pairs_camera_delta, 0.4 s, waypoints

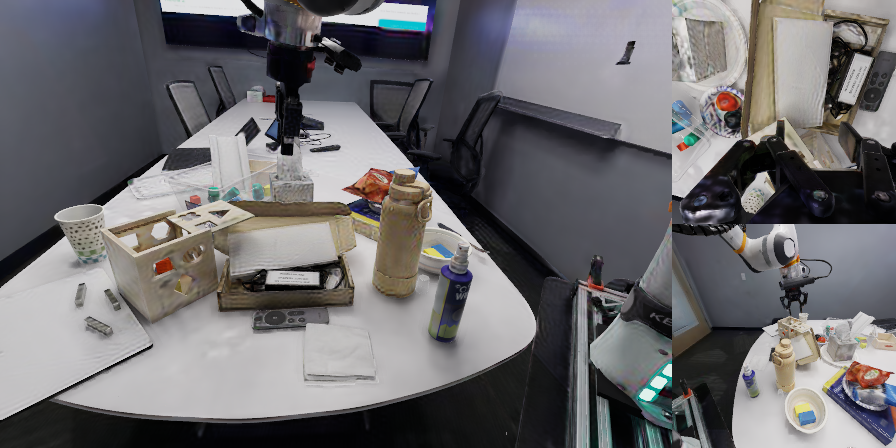R -96 -149 618, -15 81 56, 26 58 -77, 52. Camera 443, 5 -89 -45

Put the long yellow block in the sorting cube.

position x=+142 y=-21 z=+30 rotation rx=-2.2 ry=-1.0 rz=-1.6 grip=+7
